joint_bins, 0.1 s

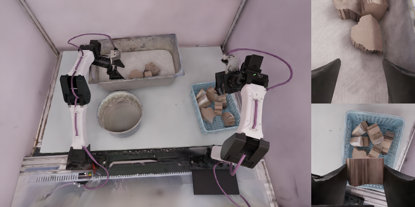R joints -18 77 79 -61 -22 -29, 300 -350 236, 57 21 -79, 30 -95 -4, 60. L joints -2 144 132 -71 62 79, 498 154 109, 3 -89 -46, -100 -6 4, 84. Camera -158 -29 966, 46 -1 -89, -1 -100 1

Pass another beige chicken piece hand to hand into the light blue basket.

127 127 127 127 128 125 151 128 128 128 128 128 128 254
